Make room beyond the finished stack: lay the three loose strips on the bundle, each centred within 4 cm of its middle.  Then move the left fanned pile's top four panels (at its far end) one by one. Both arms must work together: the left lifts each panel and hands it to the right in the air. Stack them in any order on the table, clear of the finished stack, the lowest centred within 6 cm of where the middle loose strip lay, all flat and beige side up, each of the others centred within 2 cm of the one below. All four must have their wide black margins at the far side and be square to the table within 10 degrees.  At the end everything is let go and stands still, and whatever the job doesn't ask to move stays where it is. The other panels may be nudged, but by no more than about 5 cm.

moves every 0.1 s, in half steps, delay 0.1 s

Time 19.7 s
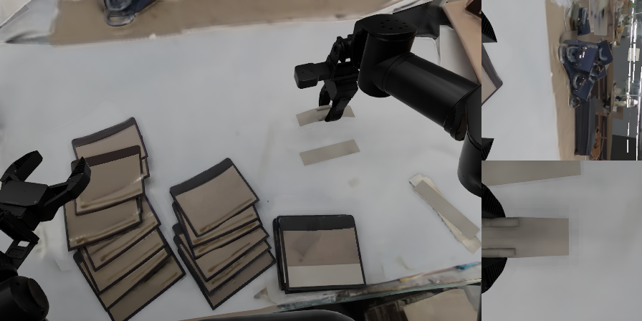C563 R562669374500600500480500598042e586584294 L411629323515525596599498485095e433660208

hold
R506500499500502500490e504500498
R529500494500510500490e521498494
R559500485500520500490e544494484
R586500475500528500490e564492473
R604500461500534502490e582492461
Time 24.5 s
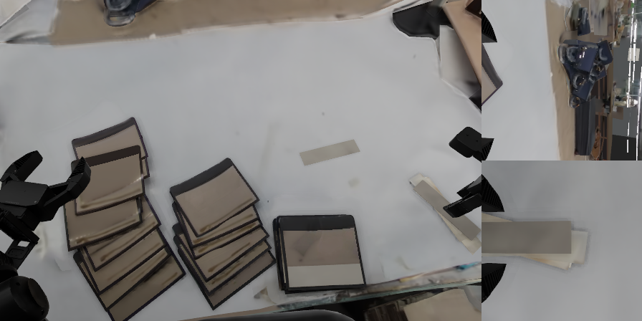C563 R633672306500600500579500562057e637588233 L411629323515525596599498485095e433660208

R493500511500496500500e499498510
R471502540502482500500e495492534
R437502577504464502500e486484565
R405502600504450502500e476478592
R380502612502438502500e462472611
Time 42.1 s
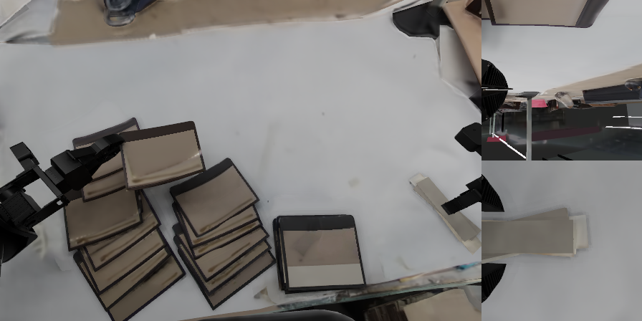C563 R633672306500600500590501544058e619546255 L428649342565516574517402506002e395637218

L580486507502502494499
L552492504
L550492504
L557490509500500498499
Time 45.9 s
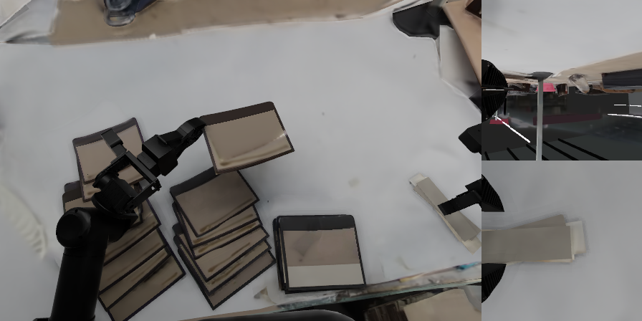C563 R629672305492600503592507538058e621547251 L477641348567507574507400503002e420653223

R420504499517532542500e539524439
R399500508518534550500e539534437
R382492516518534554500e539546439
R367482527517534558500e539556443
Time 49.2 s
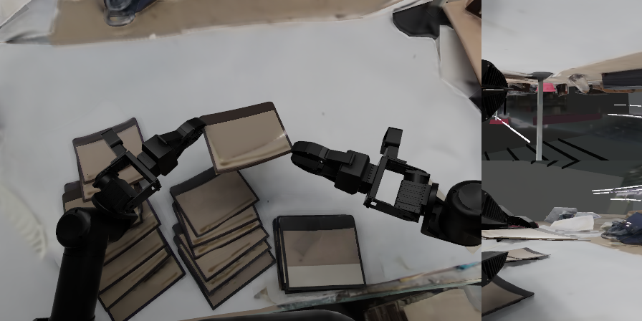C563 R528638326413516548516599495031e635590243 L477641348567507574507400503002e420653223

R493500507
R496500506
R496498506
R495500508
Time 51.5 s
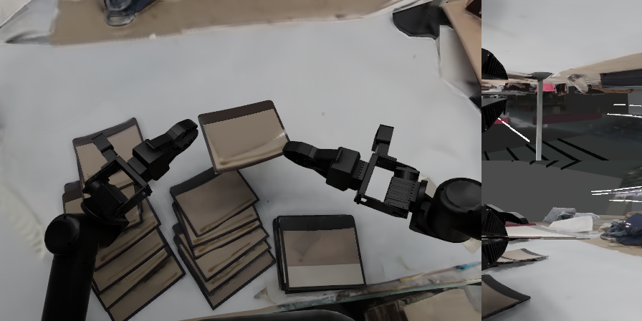C563 R524638329414515548515599496003e634593246 L471641344567507574507400503021e417653219

L442504469
L439510481497498510500
L433514490493496513500
L424516496493496515500
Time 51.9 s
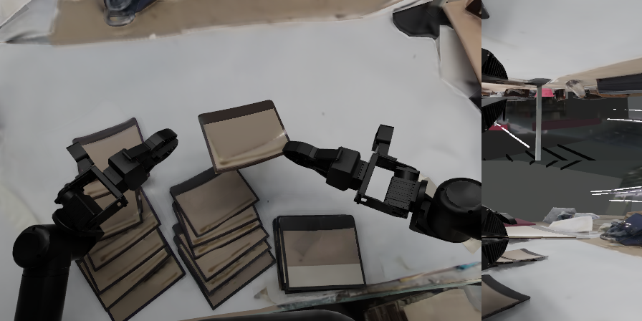C563 R524638329414515548515599496003e634593246 L459642339566512574512401505021e409649214

L452512498495498512500
L450514500493498511500
L440514501493498513500
L421514505493494517500
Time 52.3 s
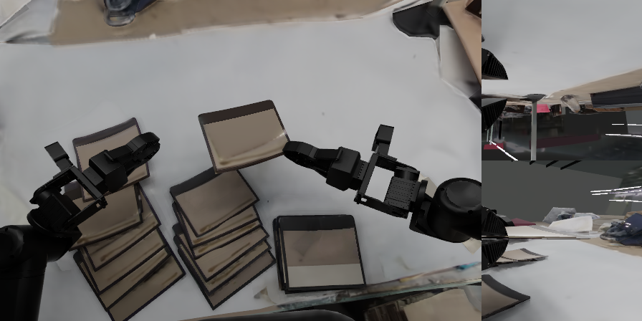C563 R524638329414515548515599496003e634593246 L448645339563521575521403511021e403645213

L448508504495496512500
L450508502495498512500
L438514501493498515500
L423514504492496519500
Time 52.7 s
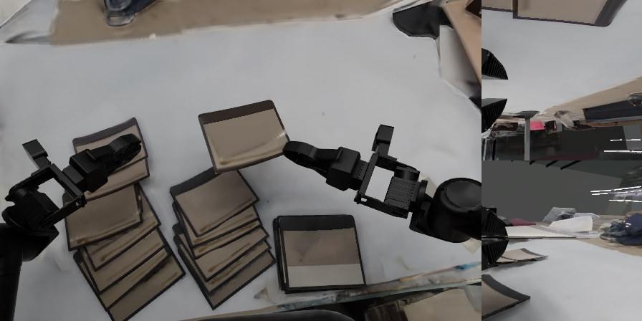C563 R524638329414515548515599496003e634593246 L436648339559531575530406516021e397640213

L448508504495498512500
L448508504495496512500
L438514501493496515500
L426516502491496517500
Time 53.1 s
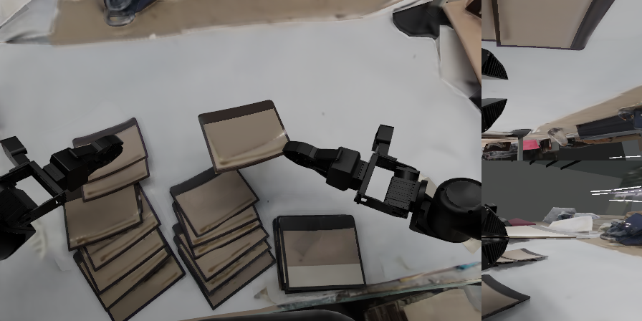C563 R524638329414515548515599496003e634593246 L424651339553540574539410521021e393635214

L448510504493498511500
L450510504495498512500
L438514501493498515500
L423514504493496517500
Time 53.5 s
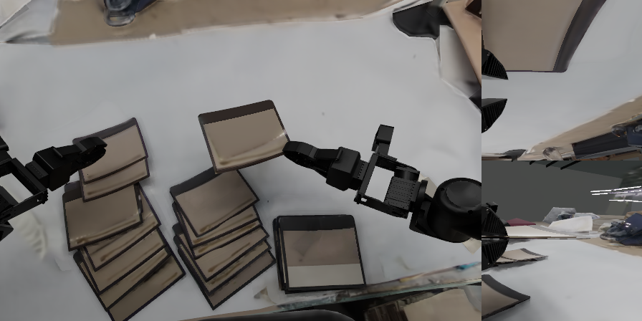C563 R524638329414515548515599496003e634593246 L412654340548549573547416526021e389630216

L448508504495496512500e493486513
L450510502495496512500
L440514503493498515500
L423512504491496517500
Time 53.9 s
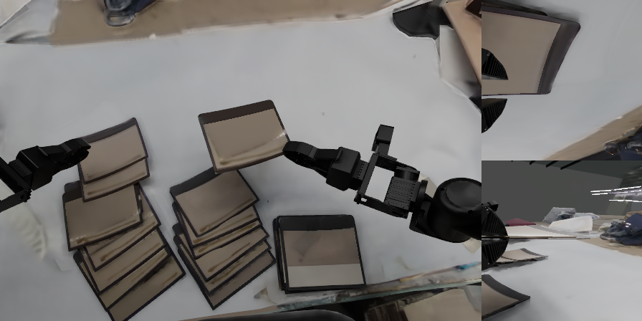C563 R524638329414515548515599496003e634593246 L400657340540557571555422531021e386626218

L450504504495496512500
L450508502495498512500
L438516501493498515500
L425512504493496517500
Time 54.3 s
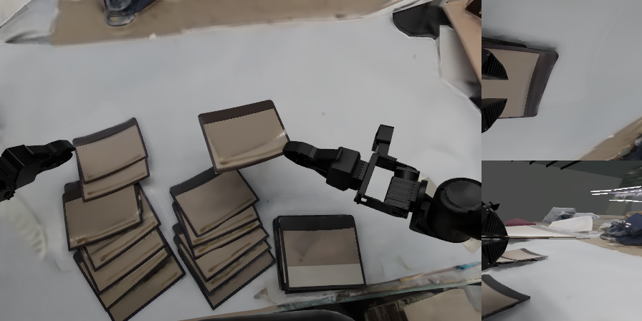C563 R524638329414515548515599496003e634593246 L389660340533564569561430536021e385621222

L451504504495496510500
L471512512498498506500
L478522518498500506500
L484524521498500506500
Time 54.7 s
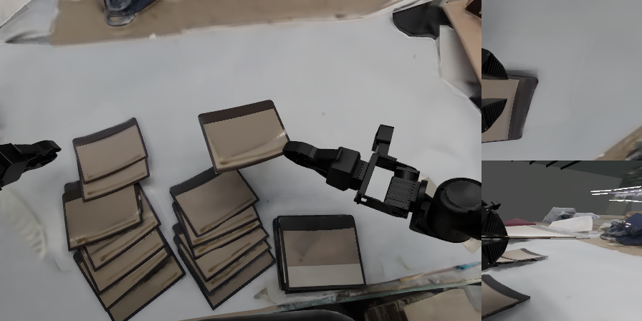C563 R524638329414515548515599496003e634593246 L379663342526569567566436540021e384618226

L489516517498498504500
L497512514
L503510514
L505510512
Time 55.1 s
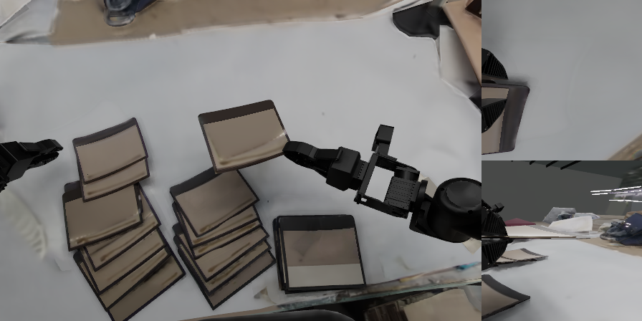C563 R524638329414515548515599496003e634593246 L377667345524571566567439541021e385617231

L503510512
L503510510
L503508510
L503506510
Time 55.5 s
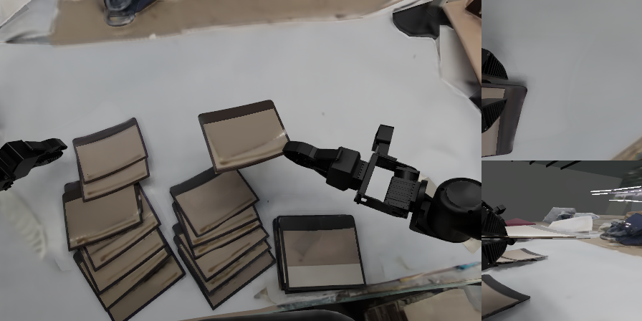C563 R524638329414515548515599496003e634593246 L378669347524571566567439541021e386618233

L501502506
hold
hold
hold
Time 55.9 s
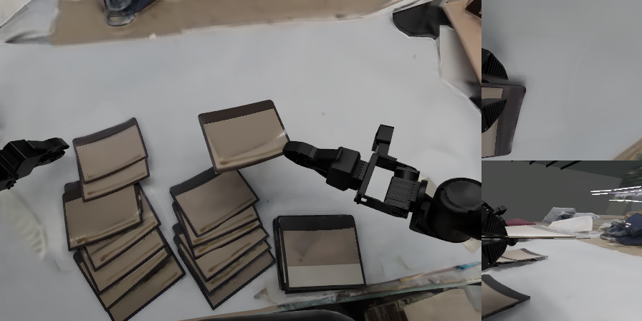C563 R524638329414515548515599496003e634592245 L378670348524571566567439541021e387618234

R523512508498500496498e502496494
R584540527495504488498e508486481
R665568548492512477498e513474465
R727578547489518469498e514466453
R748568529485520469498e512464451
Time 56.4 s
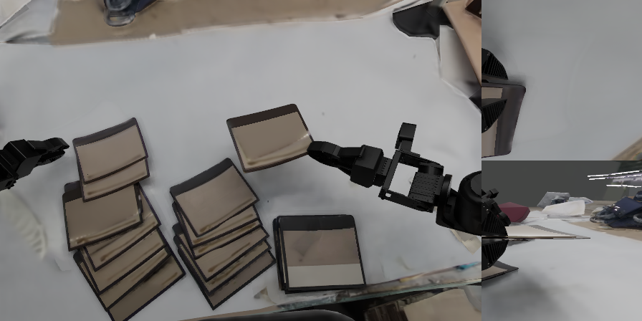C563 R546648334418527550526596491003e635589241 L378670348524571566567438541021e387618234

R722546507484520475498e510468459
R651524497489514485498e504480472
R562508497497506494498e501492490
R510502501
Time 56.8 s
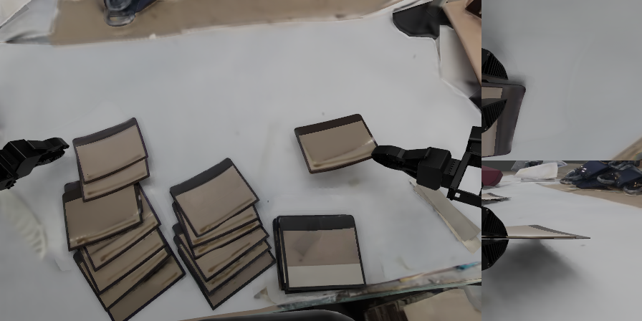C563 R583656335429544556539590479003e637584234 L378670348524571566567438541021e387618234

R496500500
hold
hold
R498508500
R498516500500498502498
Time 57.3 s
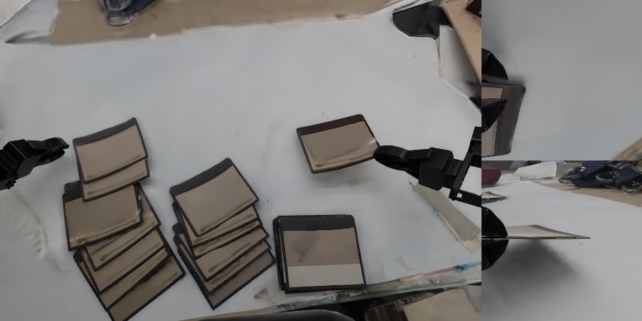C563 R583656335430544556539590479003e637584234 L378670348524571566567438541021e387618234

R498522498
R500526496
R500526496
R500526498498500502498
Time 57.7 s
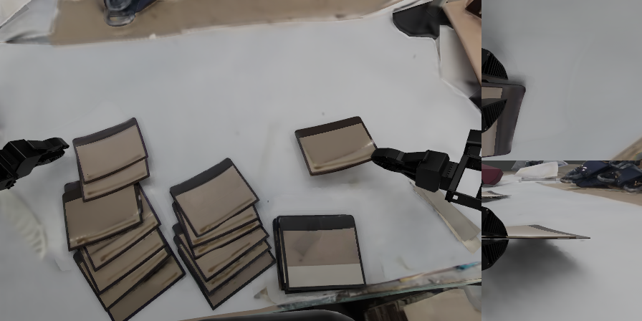C563 R583659335429543555538590479003e637585235 L378670348524571566567438541021e387618234

R500520498498500502514
R500514498498500500514
R500516498498500500512
R500524500498500500505
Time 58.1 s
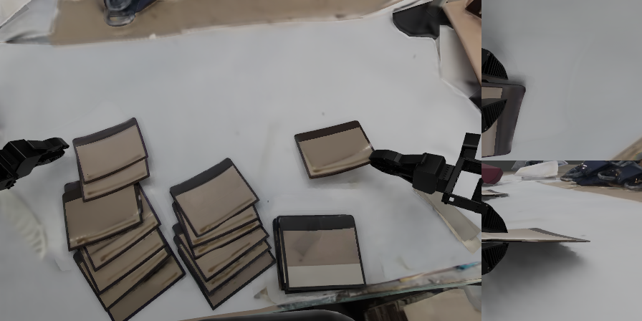C563 R583662335428543555538590479013e637586237 L378670348524571566567438541021e387618234

R500530498
R500530498
R500530498
R500530498
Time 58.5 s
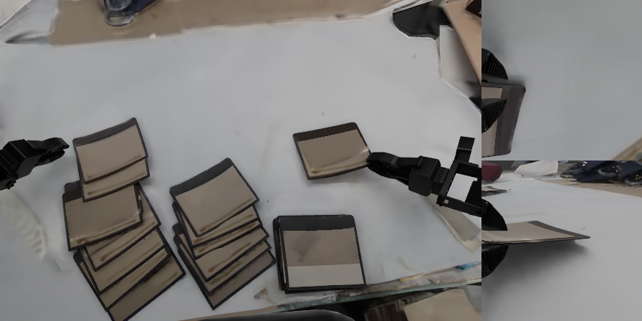C563 R583667335428543555538590479016e636588238 L378670348524571566567438541021e387618234

R502528496
R502528496
R509518491
R513510485
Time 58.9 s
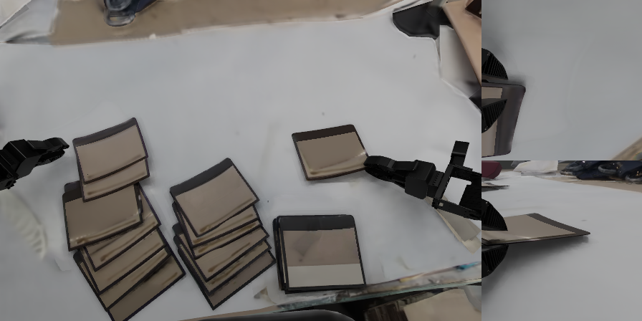C563 R583672335428543555538590479016e636590240 L378670348524571566567438541021e387618234

R517504485
R517502487
R515502487
R515502487
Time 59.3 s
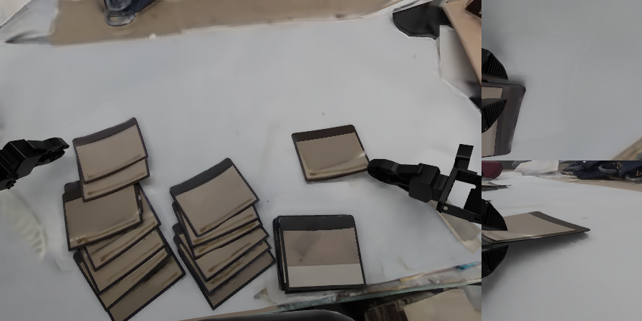C563 R586672333428543555538590479016e636589239 L378670348524571566567438541021e387618234

R513502489
R513494489500500500506
R515486487500500500506
R513478489498500500513
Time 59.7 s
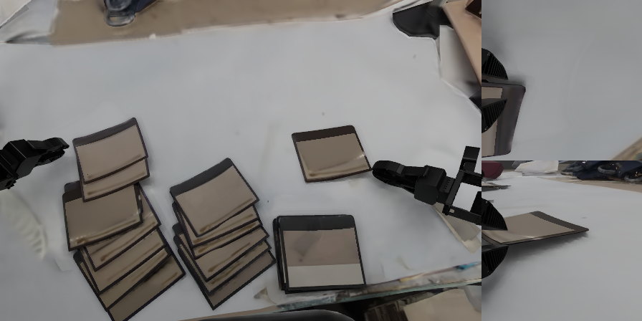C563 R589671331428543555538590479018e636588237 L378670348524571566567438541021e387618234

R507472493500500500510
R502478500502500500507
R500492500
hold
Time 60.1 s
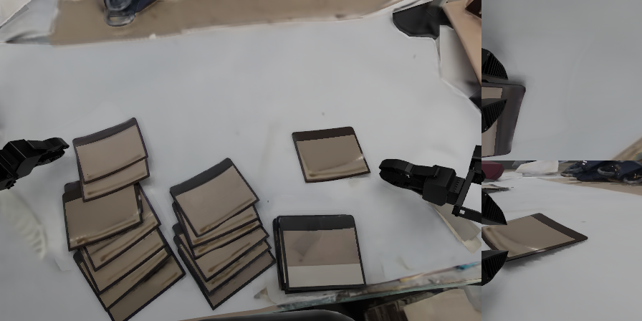C563 R590667330429543555538590479029e637585235 L378670348524571566567438541021e387618234

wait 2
L505512514500504500500
L510524527498506500500
L514522525
L510514519
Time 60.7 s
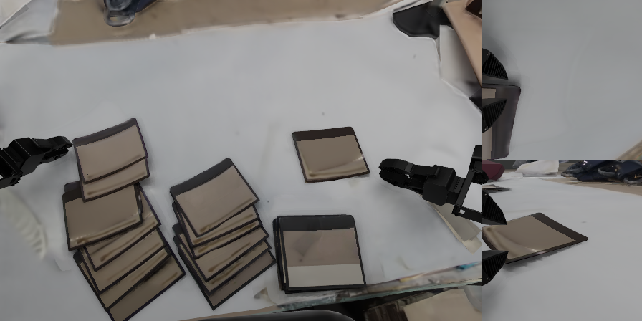C563 R590667330428543555538590479029e637585235 L379673351526571566568439540021e388617238

L507514515
L509516515
L507516515
L507516515
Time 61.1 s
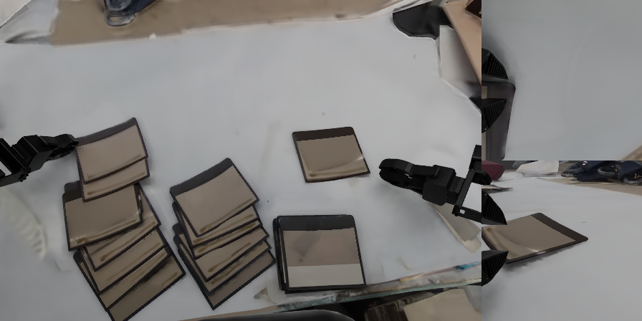C563 R590667330428543555538590479029e637585235 L381676354526571565568439540021e391617242

L501512506500500500494
L498508500500500500494
L494510496498500500489
L495510494498500500492
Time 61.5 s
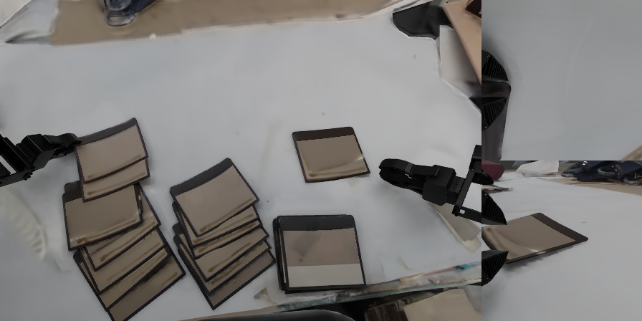C563 R590667330428543555538590479029e637585235 L381677356526570566568438539016e392616244

L497508494498500502486
L499508494498500502488
L500498496502500494488
L504490496507500487488
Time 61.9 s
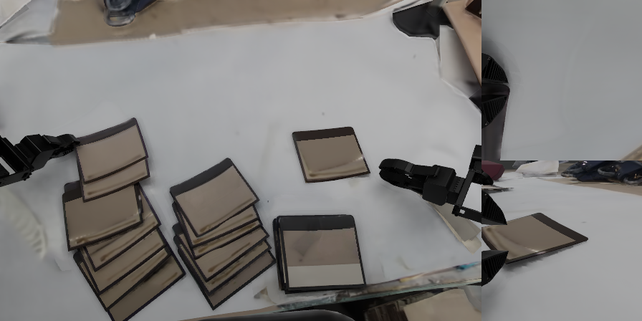C563 R590667330428543555538590479029e637585235 L380677356527570566567437539013e391616244

L504482496510500481490
L504480496512500479490
L504476498512500479492
L504474498512498481493
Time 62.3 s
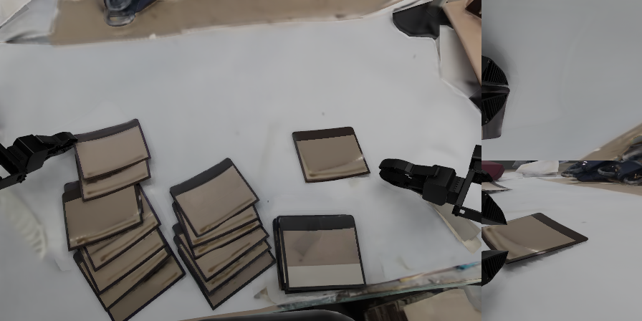C563 R590667330428543555538590479029e637585235 L382672356535560572558426533008e391616243

L504476498512498481494
L504476498512500479495
L504478498512500479500
L504476500512500481500
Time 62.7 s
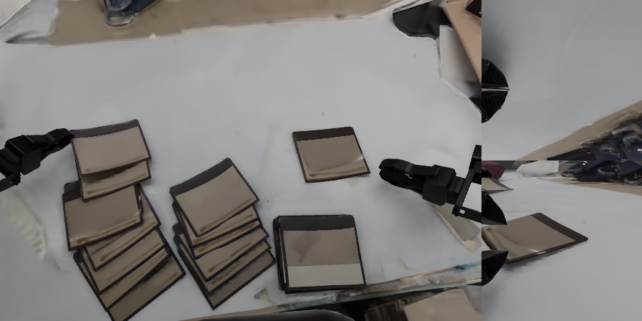C563 R590667330428543555538590479029e637585235 L382666356543547577546415526003e390615243

L506474501512500479500
L506472502512498479499
L514472501512500479499
L524470500514500479499
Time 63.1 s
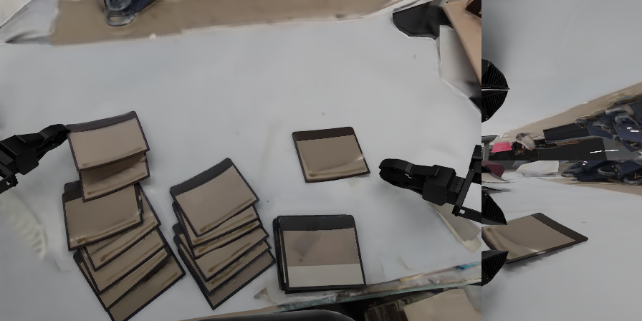C563 R590667330428543555538590479029e637585235 L383660357548533581533407518002e391615243

L545478496509502485499
L565484493505504490499
L561488491505504492499
L563490489504504496499
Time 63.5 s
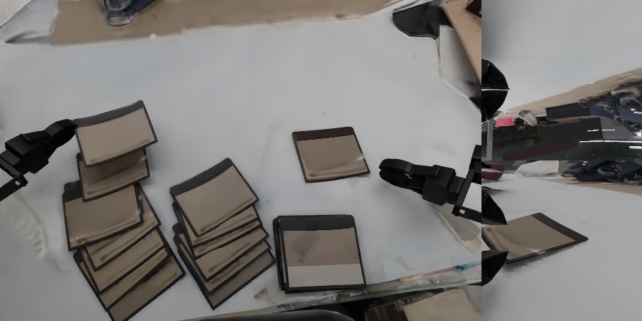C563 R590667330428543555538590479029e637585235 L393654357552522583523403511002e391622238

L569492490500504498499e523554468
L579490489502506498499e528556472
L549490492
L543492494
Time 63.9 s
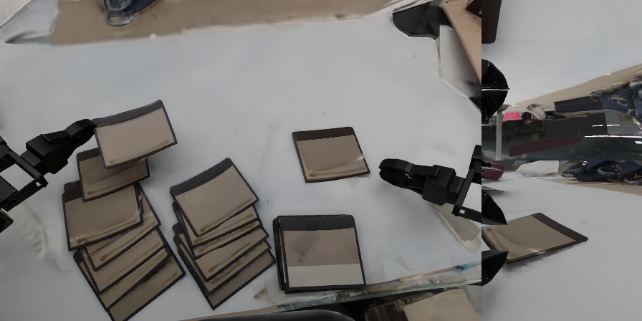C563 R590667330428543555538590479029e637585235 L406653355554520581522403509002e395632232

L557490493500502498499
L579488489502506498499
L547494492
L547492494502504498499
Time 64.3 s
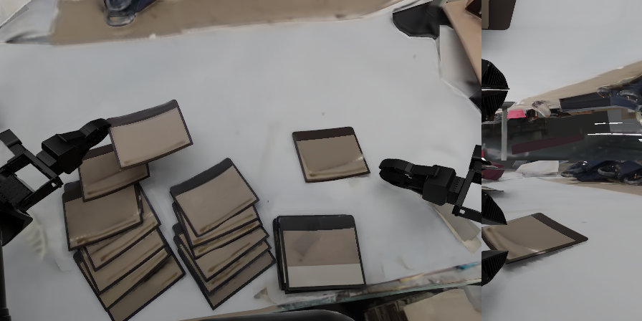C563 R590667330428543555538590479029e637585235 L417650354556519581522403508002e398637228

L559490493
L579488491500506498499
L549494492
L547492494502504498499
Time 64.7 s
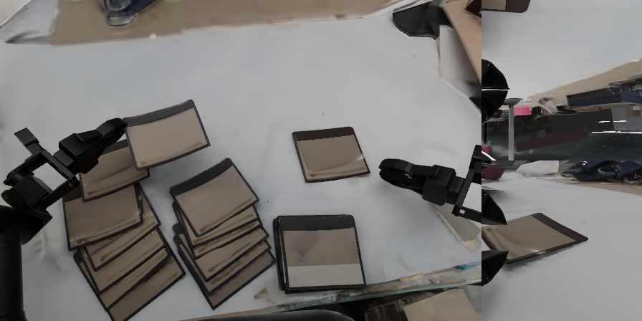C563 R590667330428543555538590479029e637585235 L428648353558518579521403507002e402641226

L559490493
L579488489502504498499
L549492492
L549494492500504500499
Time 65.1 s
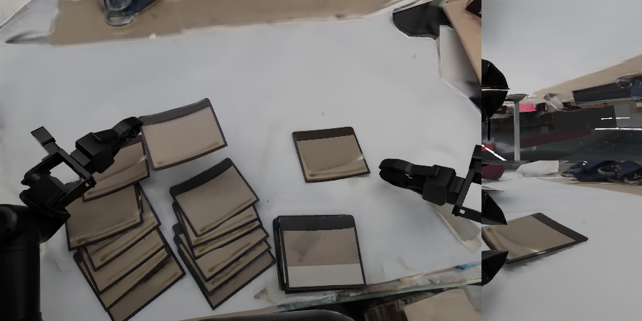C563 R590667330428543555538590479029e637585235 L439646352559517579520402505002e406645225

L559492493500504500499
L579488489502506498499
L549494492e528518498
L549494492500504498499e530518501
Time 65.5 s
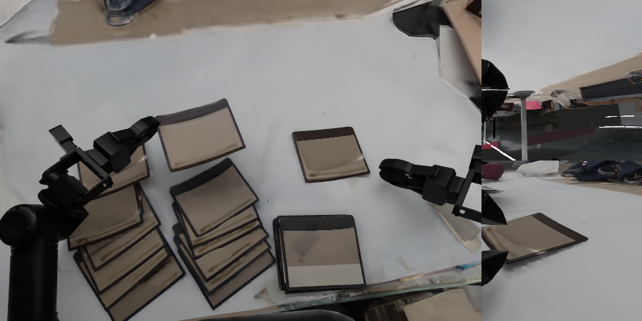C563 R590667330428543555538590479029e637585235 L450644351561516577520402504002e411648224

L559490493
L575486490502504498499
L549492492
L541496493
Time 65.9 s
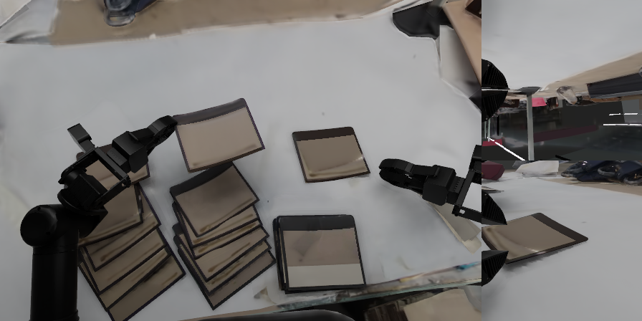C563 R590667330428543555538590479029e637585235 L461642350563515576519402503002e417652224

L543496494500502500499
L553494490
L539496493500504500499
L531496495
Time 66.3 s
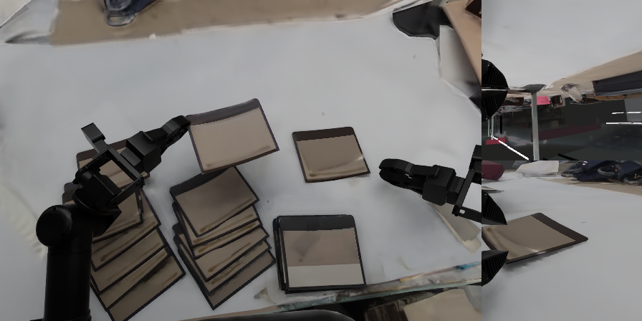C563 R590667330428543555538590479029e637585235 L469641349564514575519402503002e421653225

L524496496
L520494498
L518496498e494498498
L516498497502502500499e490496497
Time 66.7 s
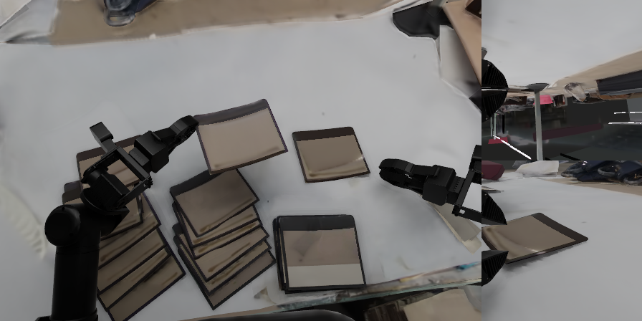C563 R590667330428543555538590479029e637585235 L473640349565514575519402503002e423654225

L518498496
L516498497
L512496497
L506498497
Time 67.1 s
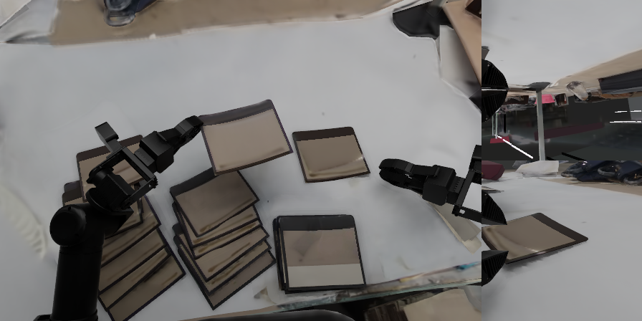C563 R590667330428543555538590479029e637585235 L476640349565514574519402502002e422654225

L502500498
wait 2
R482496502502498502500e500502502
R437480507507494509500e499506508
R379460508512490519500e497510514
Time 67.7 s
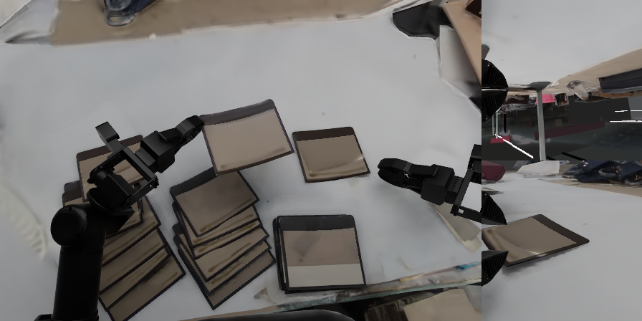C563 R587666330427542555537591480029e637586235 L477640349565514574519402501002e422654225

R333438500518486526500e496514518
R314418488520482530500e494516522
R318406475517484534500e494516522
R340402466515486531500e494514520
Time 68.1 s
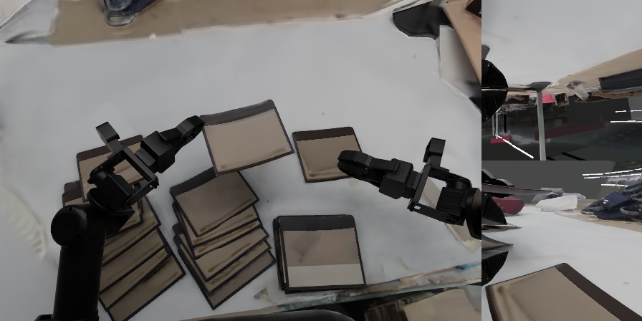C563 R555653330417521552521598494029e636588238 L477640348565514574519402501002e422654225

R375416463512488525500e495512514
R426444476507494517500e497508510
R469476487501498508500e500504504
R494496498
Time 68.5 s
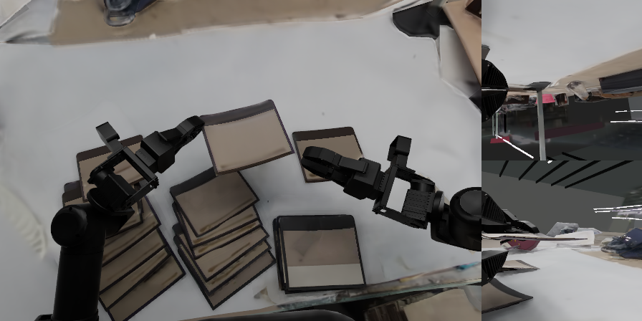C563 R534639324412504547506600502029e635590241 L477640348565514574519402501002e422654225

hold
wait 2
R494500505
R487502509
R487502507
